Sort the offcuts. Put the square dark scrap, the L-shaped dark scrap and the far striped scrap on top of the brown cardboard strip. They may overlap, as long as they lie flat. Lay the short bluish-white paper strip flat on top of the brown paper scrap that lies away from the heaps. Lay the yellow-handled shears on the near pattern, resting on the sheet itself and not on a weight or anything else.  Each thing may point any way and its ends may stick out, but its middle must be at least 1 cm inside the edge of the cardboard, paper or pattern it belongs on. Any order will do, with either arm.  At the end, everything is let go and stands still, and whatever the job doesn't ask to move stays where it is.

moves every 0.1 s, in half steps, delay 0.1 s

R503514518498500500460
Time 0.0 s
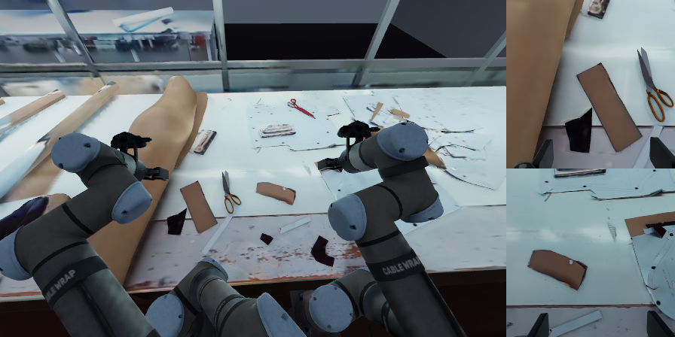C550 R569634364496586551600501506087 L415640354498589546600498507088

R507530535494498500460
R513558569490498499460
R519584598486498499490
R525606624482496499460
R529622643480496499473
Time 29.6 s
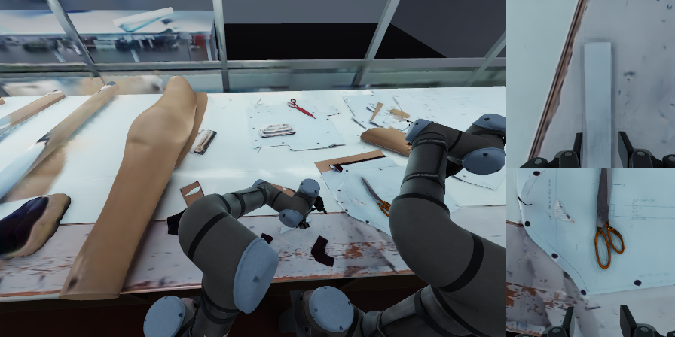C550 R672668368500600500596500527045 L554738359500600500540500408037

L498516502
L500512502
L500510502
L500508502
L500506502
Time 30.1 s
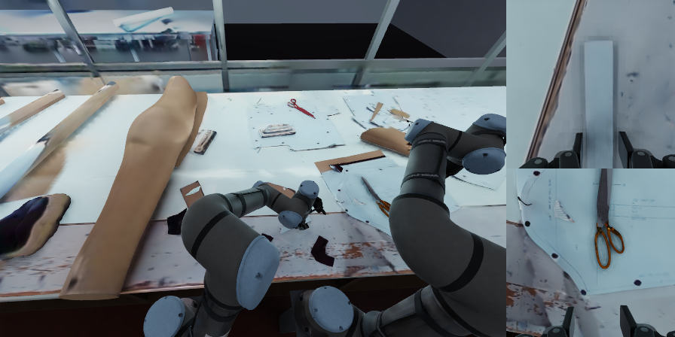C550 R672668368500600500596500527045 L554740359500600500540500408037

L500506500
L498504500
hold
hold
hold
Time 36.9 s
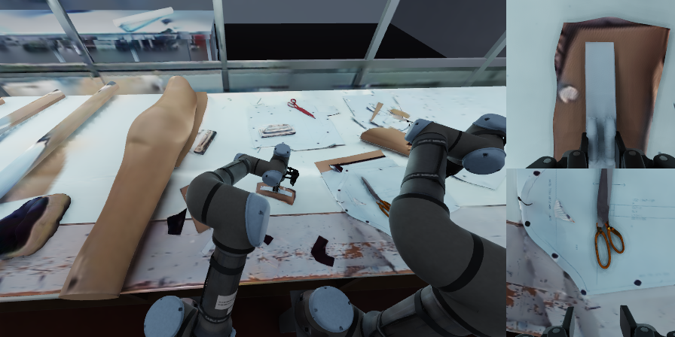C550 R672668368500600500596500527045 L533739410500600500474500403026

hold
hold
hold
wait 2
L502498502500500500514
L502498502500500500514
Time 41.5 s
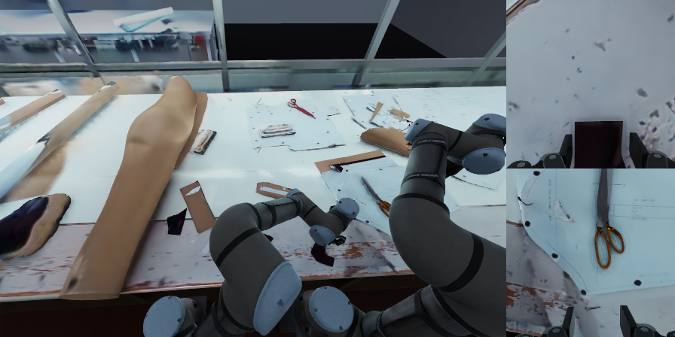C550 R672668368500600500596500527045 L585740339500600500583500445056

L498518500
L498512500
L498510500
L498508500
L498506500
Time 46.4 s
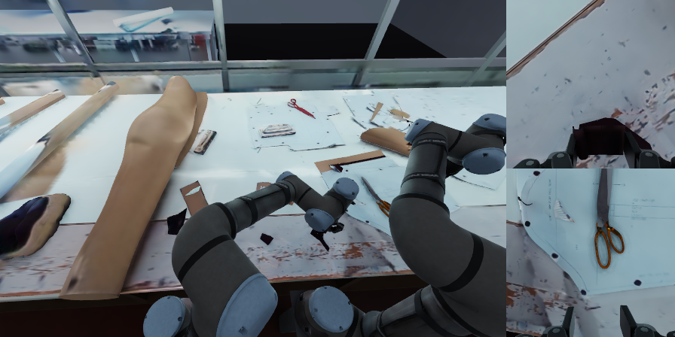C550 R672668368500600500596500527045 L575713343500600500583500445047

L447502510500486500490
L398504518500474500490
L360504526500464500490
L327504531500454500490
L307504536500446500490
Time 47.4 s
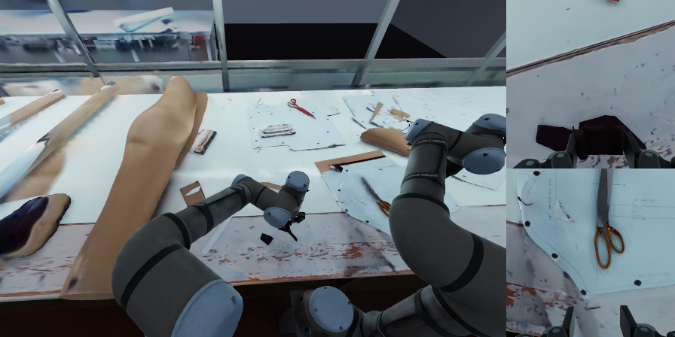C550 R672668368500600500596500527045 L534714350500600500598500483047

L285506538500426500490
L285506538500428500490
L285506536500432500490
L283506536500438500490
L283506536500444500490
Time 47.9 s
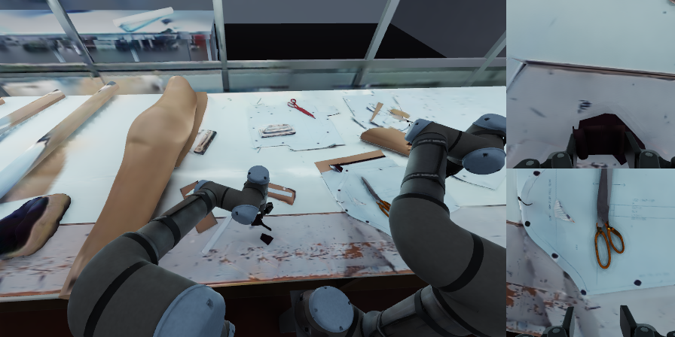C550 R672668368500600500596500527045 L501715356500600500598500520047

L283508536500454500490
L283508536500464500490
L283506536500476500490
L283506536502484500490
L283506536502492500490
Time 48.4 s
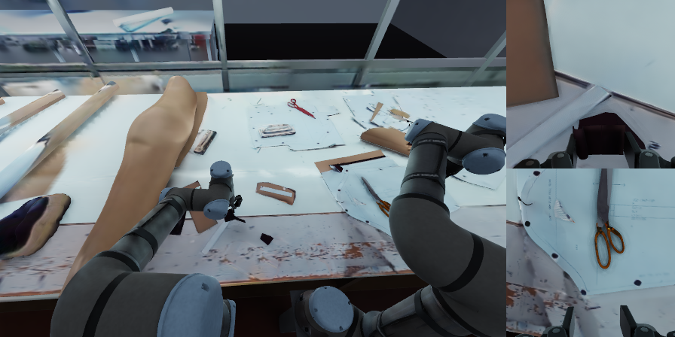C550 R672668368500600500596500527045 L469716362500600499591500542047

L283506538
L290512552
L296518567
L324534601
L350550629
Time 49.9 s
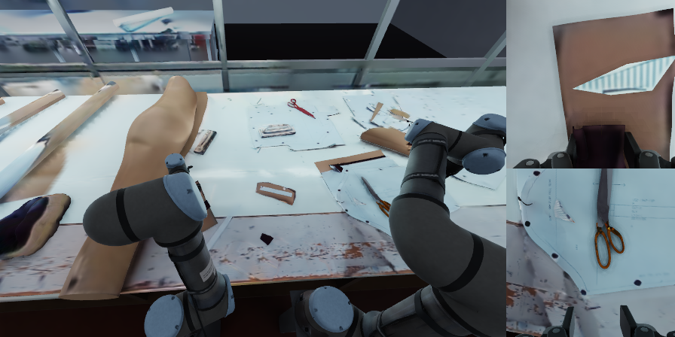C550 R672668368500600500596500527045 L417739392500600500590500544046

L498504502
hold
hold
hold
hold
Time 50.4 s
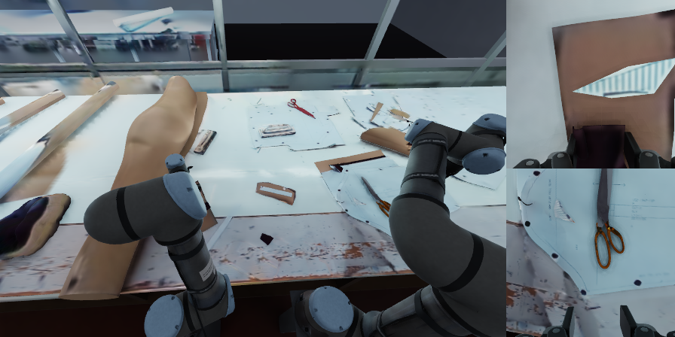C550 R672668368500600500596500527045 L417739393500600500590500544046

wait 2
L500498500500500500515
L500498500500500500515
L500480500500500500515
L502460500500500500515
L527426488500498500514
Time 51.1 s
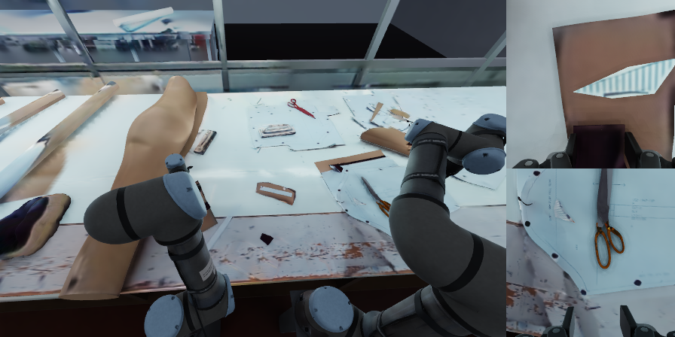C550 R672668368500600500596500527045 L417739393500600500590500544055

L550400474
L598408449500494500500
L638426428500490500500
L669454410500486500490
L690476400498482500490
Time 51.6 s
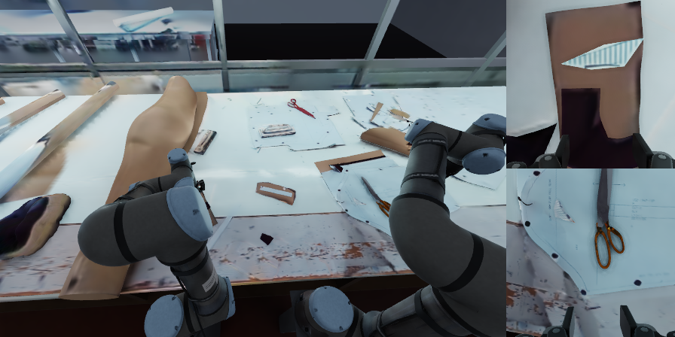C550 R672668368500600500596500527045 L429726387500600500588500547062

L698488394500478500490
L703496391500474500490
L703498391500470500495
L703500391500468500500
L703500389500468500500
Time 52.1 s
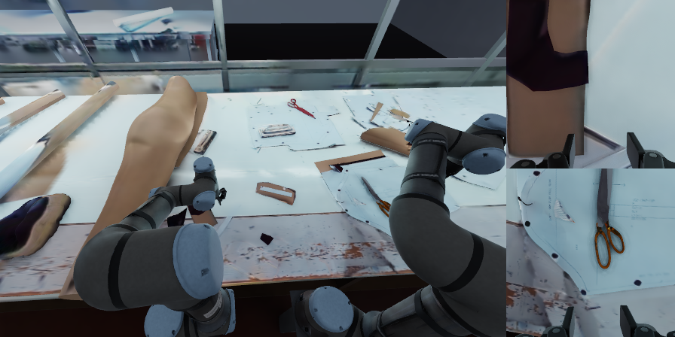C550 R672668368500600500596500527045 L456725373500600500583500556052

L703500389500468500500
L705502389500468500500
L705502389500468500500
L701502391500470500500
L697500392500470500500
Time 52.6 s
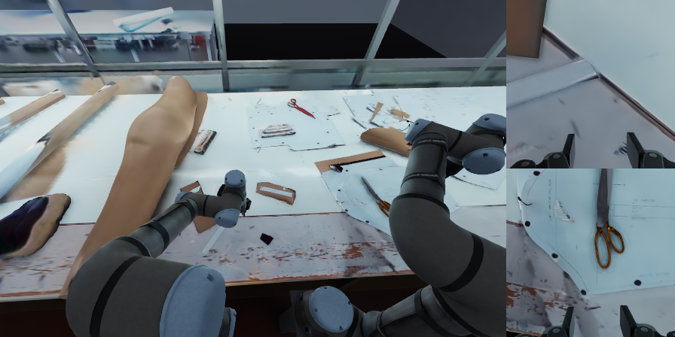C550 R672668368500600500596500527045 L487725357500600500572500569052

L678500403500474500500
L661500414500478500500
L628500429500482500500
L598500445500488500500
L565502463500492500500
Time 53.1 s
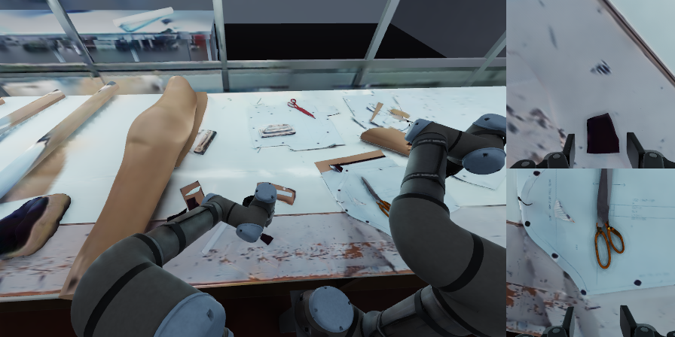C550 R672668368500600500596500527045 L513724344500600500562500578052

L540502477
L521502488
L511500493
L506500496
hold
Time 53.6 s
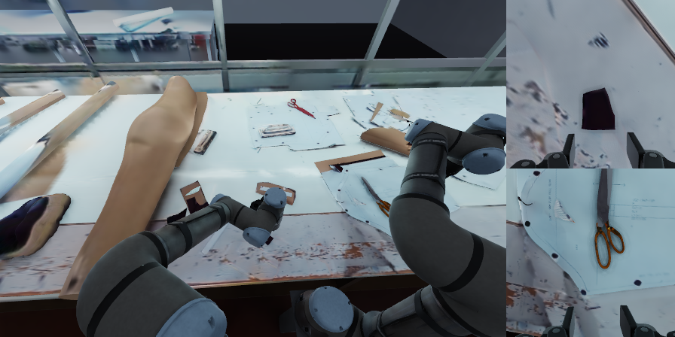C550 R672668368500600500596500527045 L519725340500600500560500580052

hold
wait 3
L498524502
L498546502
L498572502
L498590500
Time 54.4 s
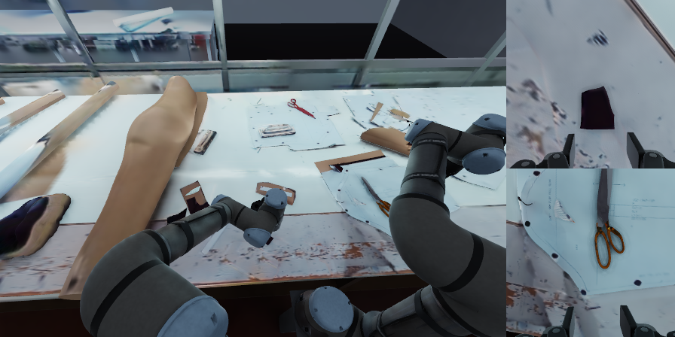C550 R672668368500600500596500527045 L520727340500600500560500580052

L498586500
L500578498
L498560498
L498546498
L498532498
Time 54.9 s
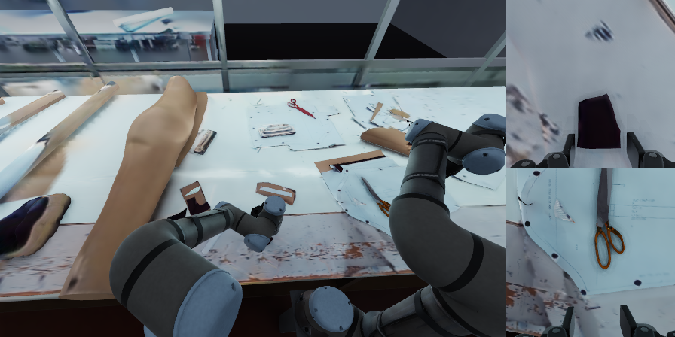C550 R672668368500600500596500527045 L520738340500600500560500580052

L500524498
L500516500
L500512500
L498508500
L498508498
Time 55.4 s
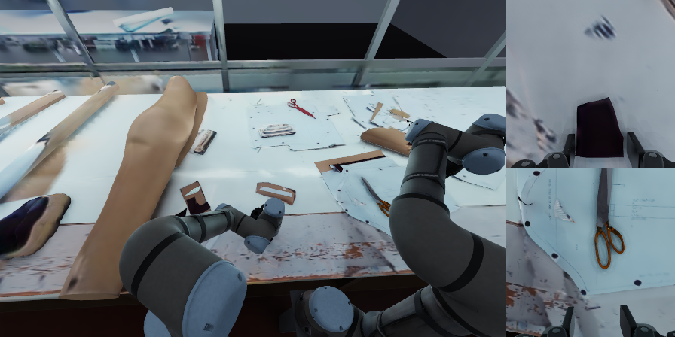C550 R672668368500600500596500527045 L520742340500600500560500580052

L498506498
L498504498
L498504498
L498504498
L498504498
L498504498
L498504498
L498504498
L498504498
L498504498
L498504498
L498504498
L498504498
L498502498
L498500498
hold
L498498498
L498498498498498500491
L498498498498498500491
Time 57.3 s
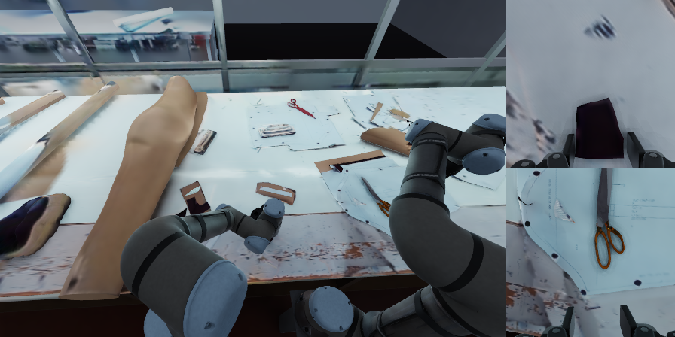C550 R672668368500600500596500527045 L519742340500600500560500580052

L498480500500498500491
L498464500
L488438505500500500490
L475418508500500500494
L465424511500500500494
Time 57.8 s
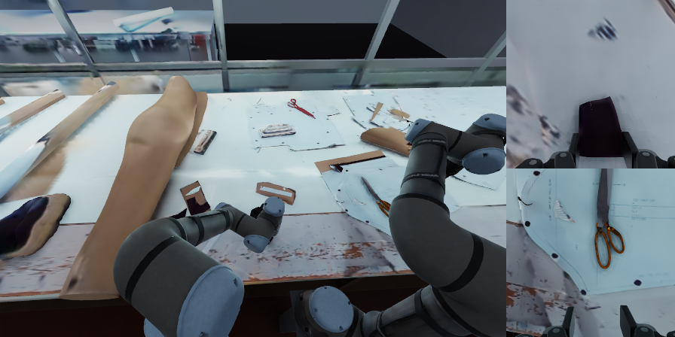C550 R672668368500600500596500527045 L519738340500600500560500580043

L457438513500500500495
L465458509
L475476506
L486488503
L492494501
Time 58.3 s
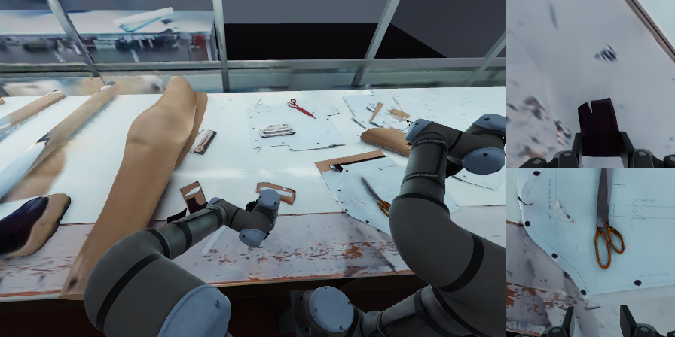C550 R672668368500600500596500527045 L514730342500600500560500580038

L496498500
hold
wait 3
L473500506
L447500514
L400500527
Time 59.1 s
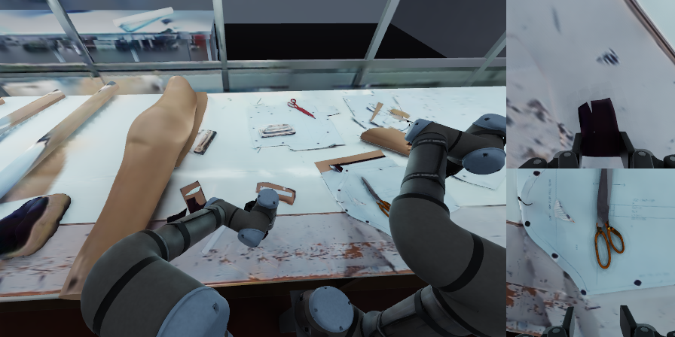C550 R672668368500600500596500527045 L512729342500600500560500580038

L361500538
L328500545
L308500548
L298500551
L292500551
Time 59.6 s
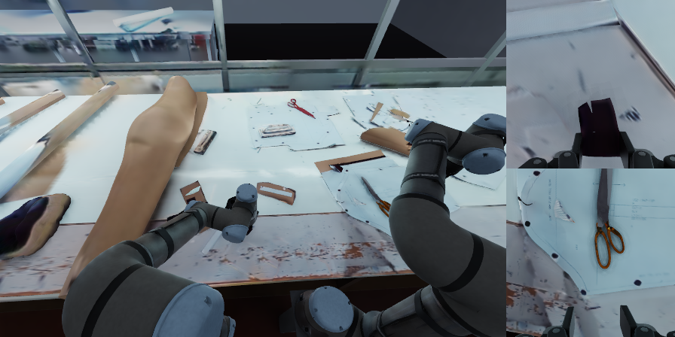C550 R672668368500600500596500527045 L489729348500600500560500580038

L290500552
L288500552
L298510549
L308520546500502500500
L349538535
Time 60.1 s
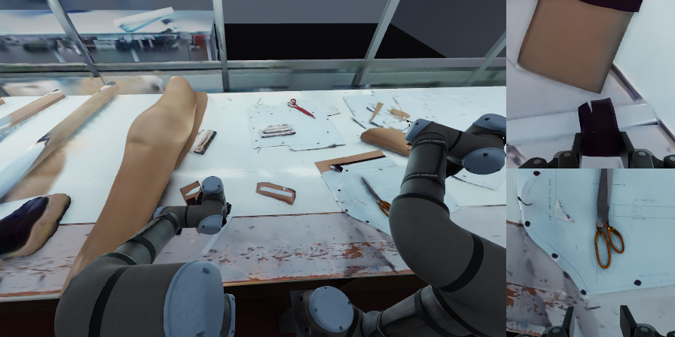C550 R672668368500600500596500527045 L460730356500600500560500580038

L388554526
L431556515
L459554509
L480540504
L490526503
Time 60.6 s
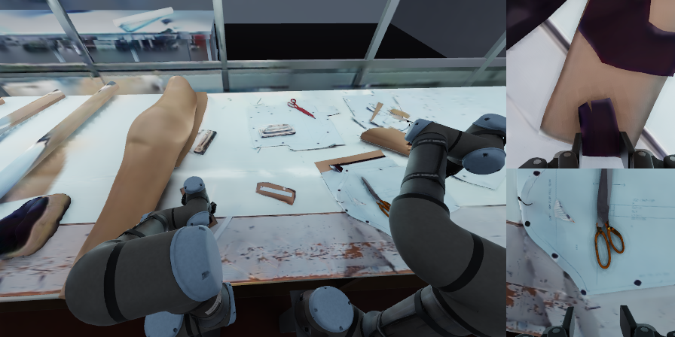C550 R672668368500600500596500527045 L444736359500600500560500580038

L496514502
L498508500
L500504500
hold
hold
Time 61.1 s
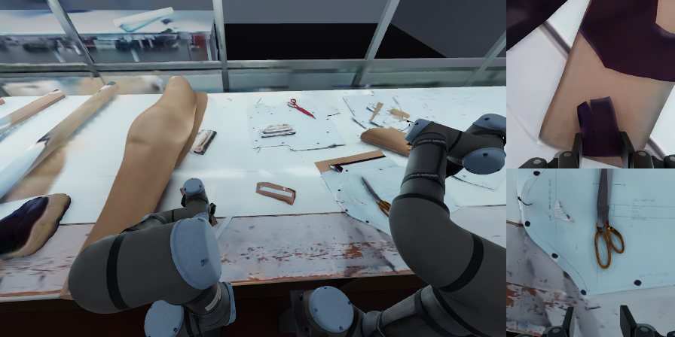C550 R672668368500600500596500527045 L444739359500600500560500580038

hold
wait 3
L500500500500500500521
L500500500500500500521
L500482500500500500521
L500464500500500500521
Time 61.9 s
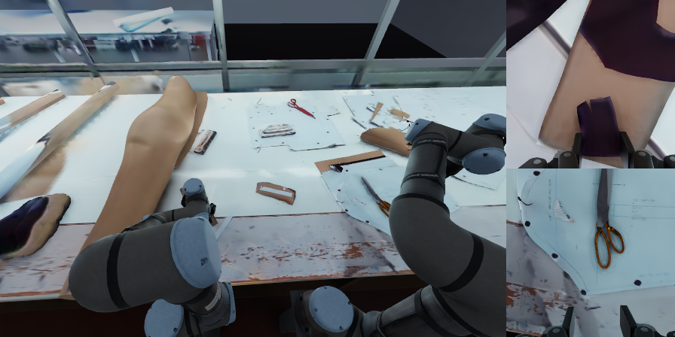C550 R672668368500600500596500527045 L444739359500600499560500580046

L494422498500500500512
L488386495
L469360482
L452344470
L441354459
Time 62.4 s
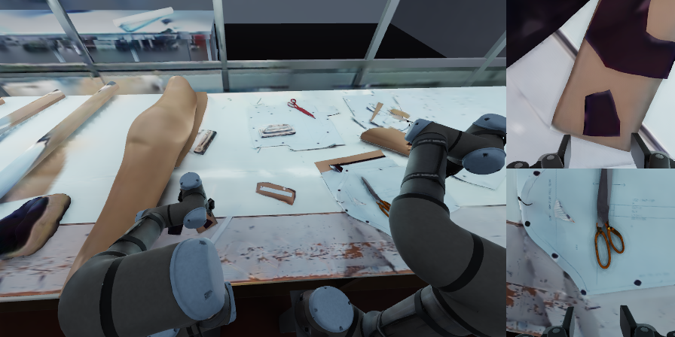C550 R672668368500600500596500527045 L442727359500600499560501580059

L433370455
L441400457
L451424464
L466450475
L479470484
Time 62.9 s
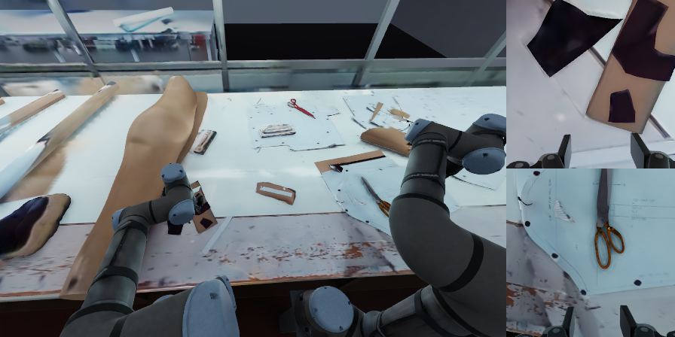C550 R672668368500600500596500527045 L434709353500600499560501580058

L486482493
L492490497
L496494500
L498496500
hold
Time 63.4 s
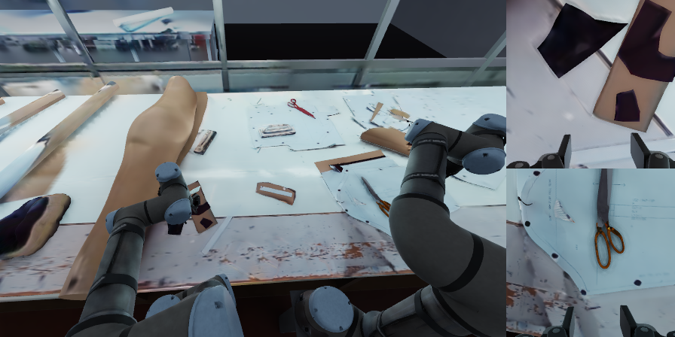C550 R672668368500600500596500527045 L432707351500600499560500580058

hold
hold
hold
hold
hold
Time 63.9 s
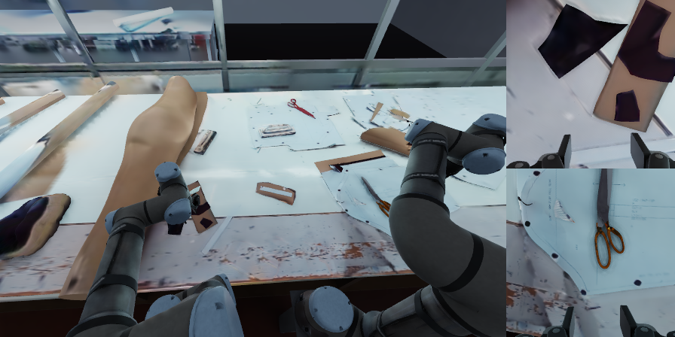C550 R672668368500600500596500527045 L432706351500600499560500580058

hold
hold
hold
hold
hold
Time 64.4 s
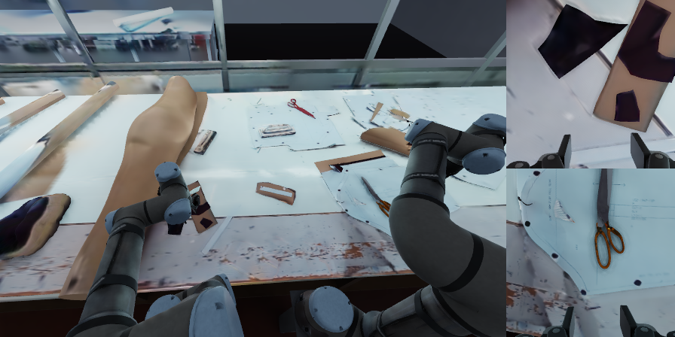C550 R672668368500600500596500527045 L432706351500600500560500580058

hold
hold
hold
hold
hold
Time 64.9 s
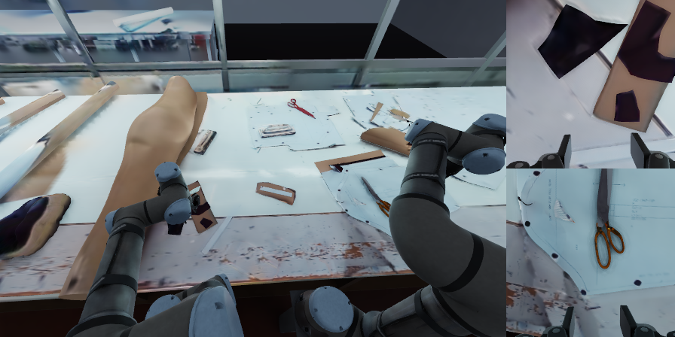C550 R672668368500600500596500527045 L432706351500600500560500580058

done
